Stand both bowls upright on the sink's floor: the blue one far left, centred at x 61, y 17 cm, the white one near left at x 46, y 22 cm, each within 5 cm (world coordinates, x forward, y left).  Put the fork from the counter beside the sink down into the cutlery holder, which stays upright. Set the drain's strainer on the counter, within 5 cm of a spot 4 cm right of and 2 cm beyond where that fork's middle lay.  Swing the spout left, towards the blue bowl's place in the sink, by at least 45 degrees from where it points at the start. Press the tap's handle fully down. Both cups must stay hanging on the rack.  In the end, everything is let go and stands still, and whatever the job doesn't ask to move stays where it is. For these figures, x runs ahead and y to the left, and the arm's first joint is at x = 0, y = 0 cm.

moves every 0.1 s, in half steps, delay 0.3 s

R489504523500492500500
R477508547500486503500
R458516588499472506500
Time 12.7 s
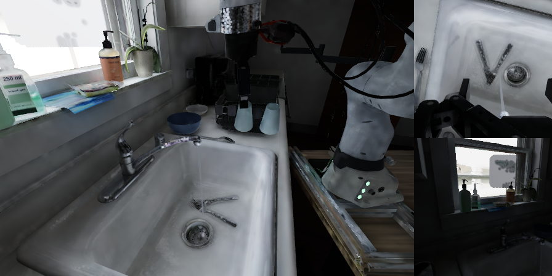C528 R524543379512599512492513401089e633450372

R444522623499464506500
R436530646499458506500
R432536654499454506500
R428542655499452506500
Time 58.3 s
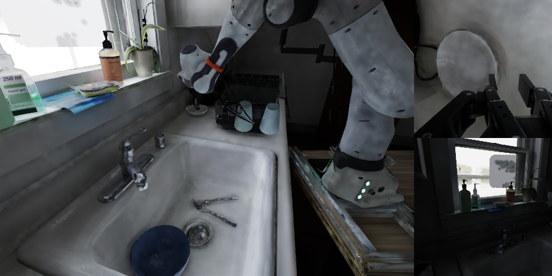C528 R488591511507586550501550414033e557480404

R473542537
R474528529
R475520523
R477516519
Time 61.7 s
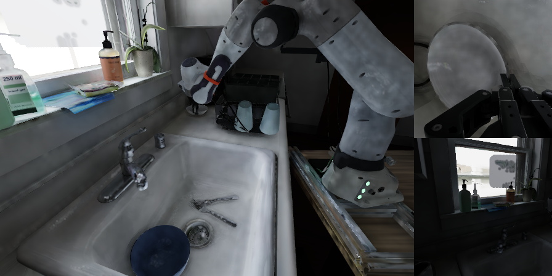C528 R485602519504586551501551414006e553491411

R515376419500502497495
R512368382500506497495
R509374354500510500495
R511390336501514502495
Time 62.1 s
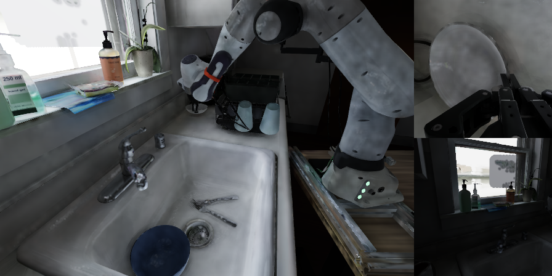C528 R485597515504586551502551414006e555486408

R513404332503516500495
R521416333503524500495
R526422337503532500495
R536428340504546502495
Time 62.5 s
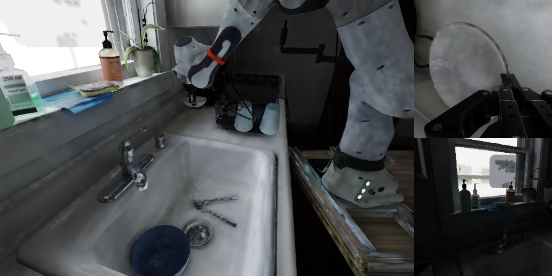C528 R483580494506586550500550414006e562472396

R541432343505556504495
R546440347507568502495
R547448348508576504495
R542460355506582505495
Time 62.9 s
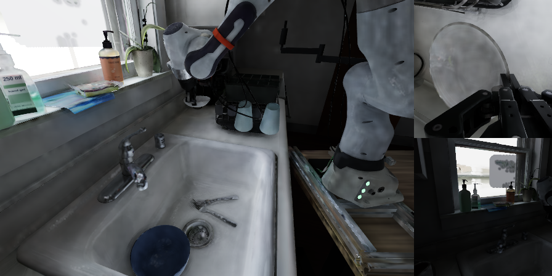C528 R486571466516587547487549414006e570462385

R536468360506586505495
R525476375505590504495
R512480387507592502495
R499486401507592502495
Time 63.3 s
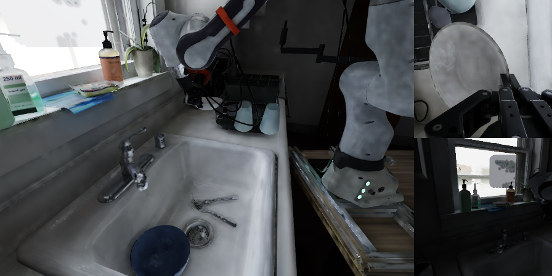C528 R495566441533586539458551425006e575458379

R491494410508592501495
R486504413510592500495
R484510415509592498495
R483514413509592498495
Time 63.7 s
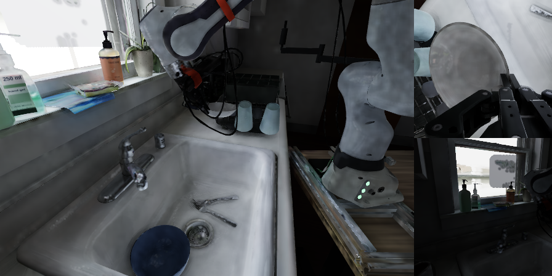C528 R501564420546586521430550450006e575458376

R485516412509590498495
R486518411508592497495
R492520409508592497495
R499526407508592497495
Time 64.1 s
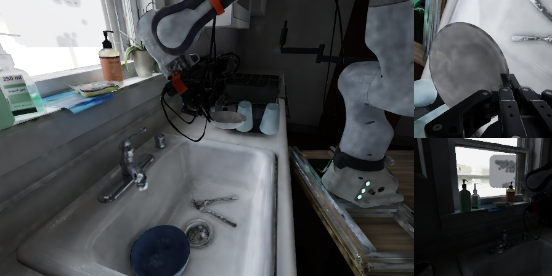C528 R503567404551586499415551485006e573460376

R502528404508592497495
R501534400508594501495
R500534396507594502495
R500542388505596504495
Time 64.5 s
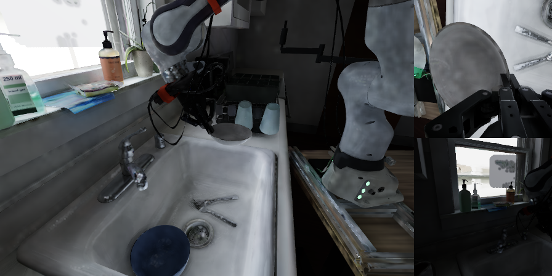C528 R503571389549584478419553523006e573459375

R501548383505596504495
R496564374505594504495
R493576369506592501495
R488588365506586501495
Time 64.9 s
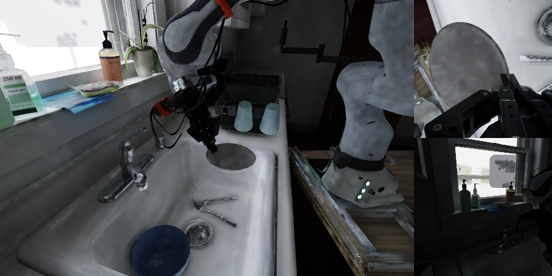C528 R504579371536584460437554556006e578457374

R483596369506582501495
R477610388506574501495
R470628405506566498495
R463654440506552498495
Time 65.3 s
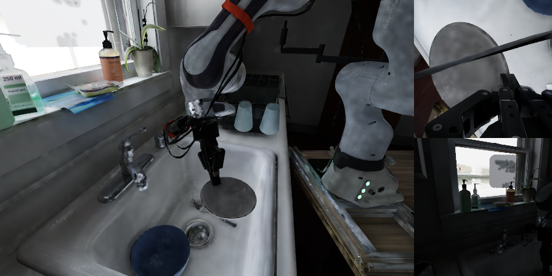C528 R505592349516585449465553577006e582455371

R457674465506538498495
R450688492506522501495
R454698502504510499494
R461684504
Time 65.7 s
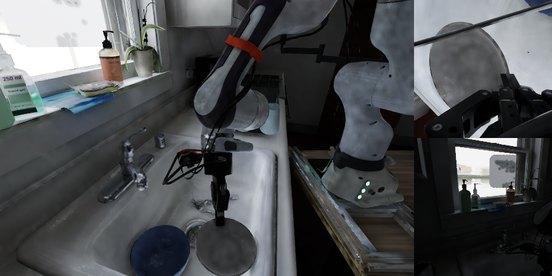C528 R507606332502585447488553584006e577458364

R461662504
R462624503
R466592500
R466570500
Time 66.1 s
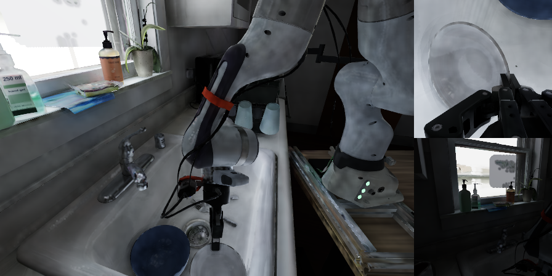C528 R504632331498586448496552586006e559473356

R466556500
R468542501
R471532504
R472524506
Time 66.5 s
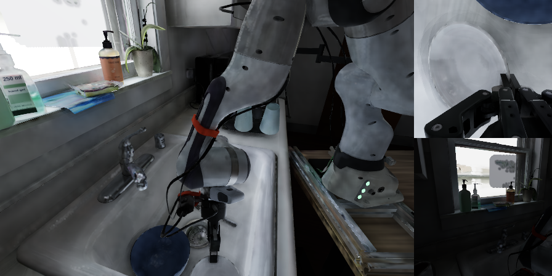C528 R503644331499586449496551586006e551483354

R474518505
R475518506
R475518506
R476516508
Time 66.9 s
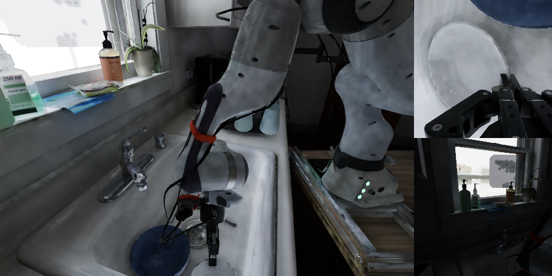C528 R503647331499586449496551586006e549486353

R479512508
R486506505
R492504503
hold
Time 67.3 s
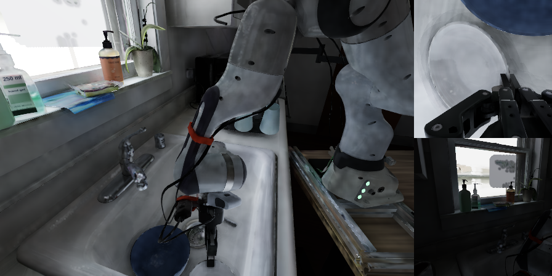C528 R501648331498586449496551586006e548487354

hold
hold
hold
R502502499502500499527
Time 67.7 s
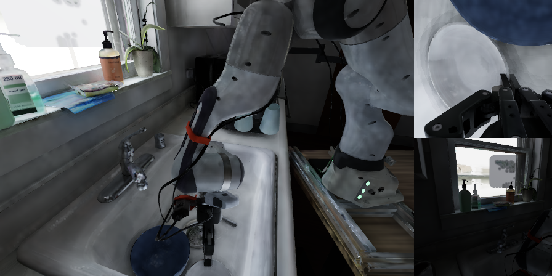C528 R499649332497586448496552586006e548488355

R502504499502500499527
R502502499500500500525
R503500498500500500516
R503474515500500500506
R503450528
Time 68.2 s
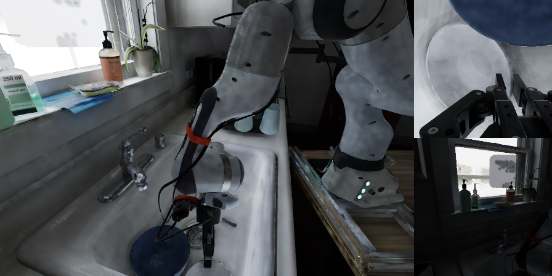C528 R499649332497586449496551586021e547488355

R499430556508482504500
R499412580518466507500
R500420587527452510500
R502434580533444511500
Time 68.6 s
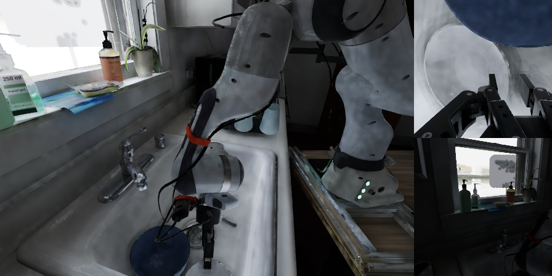C528 R498649333497586450495550586032e548488355

R508456568535440511500
R511476562537436510500
R511488562538434512500
R507492564538432512500
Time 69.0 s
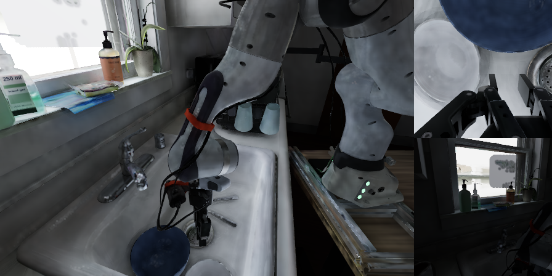C528 R494642346501592462472537588032e551483356

R505494568538432512495
R502498570540432510495
R505500561533444508495
R508502551526454505500
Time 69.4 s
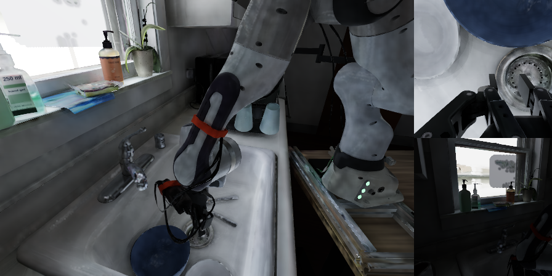C528 R492640354503598481442517580032e553482352

R512500536516470501500
R515496527510482497500
R515494521505490496500
R515492517505494496500
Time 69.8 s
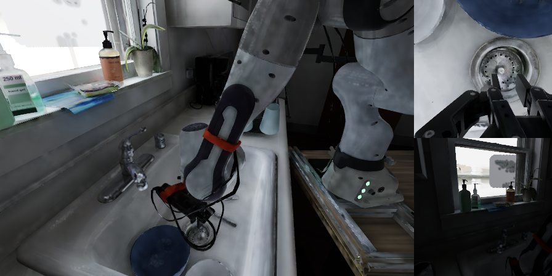C528 R490641361499600497423501563026e554483347

R515492514503494498500
R515492514502496496500
R515492511
R512492506
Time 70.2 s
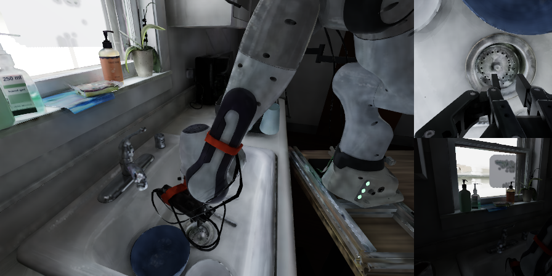C528 R490642362499600499420499560026e554484347

R510492500
R506490495
R504490492
R502490493
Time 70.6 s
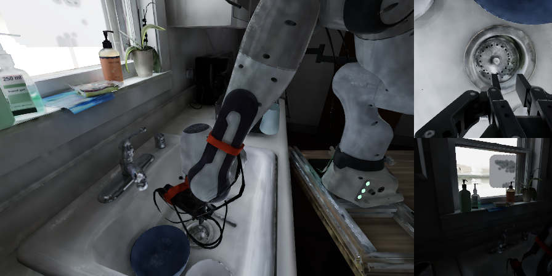C528 R491642365500600501419499559026e554483347

R502494496
R502496499
hold
hold
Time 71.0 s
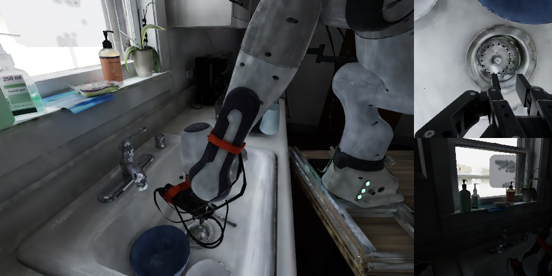C528 R492641364500600501419499559026e554483347

hold
hold
hold
hold
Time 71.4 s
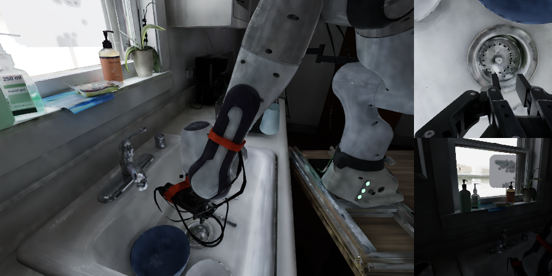C528 R492640364500600500419500559026e555482347

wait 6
R498502497
R498502497
R498526497
R498548497
R498580497
R491606502
R488608507
R485600506504498505500
R483582507504498505500
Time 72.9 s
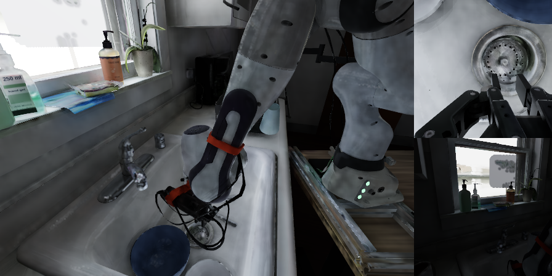C528 R494644363502600499419503559026e552485348

R481568504502498506500
R481556501502498506500
R484550502502498506500
R485538503502498506500
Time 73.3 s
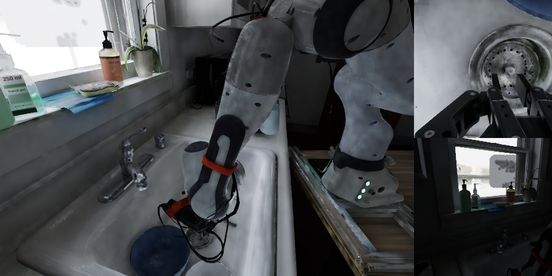C528 R494657363503600500420503560026e546494349

R488528504502498506500
R491522504502498506500
R491516504502498506500
R491514504502498506500
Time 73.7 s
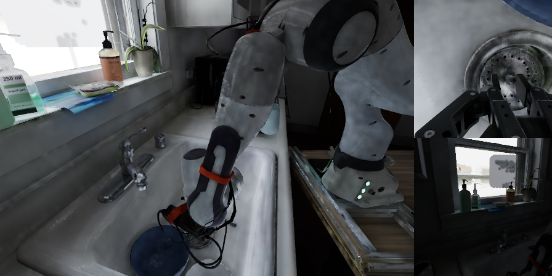C528 R493662363503600500420503559026e544498350

R491514504502498506500
R495514504
R497512502
R498508501
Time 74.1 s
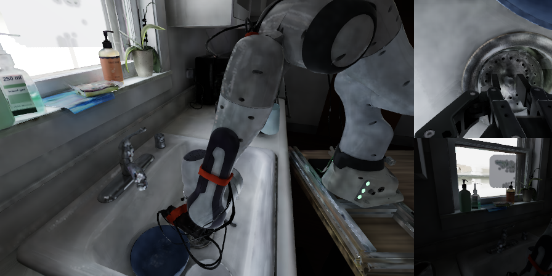C528 R493662363502600500420502559026e543499350

hold
hold
hold
hold
